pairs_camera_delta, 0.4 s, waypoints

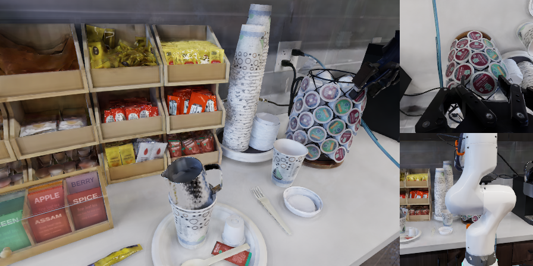R 431 -102 628, -16 62 77, -95 13 -30, 65. Camera 436, 4 -88 -48

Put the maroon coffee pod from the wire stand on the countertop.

position x=-3 y=+1 z=-1 rotation rx=+0.0 ry=-0.2 rz=+0.2 grip=+1
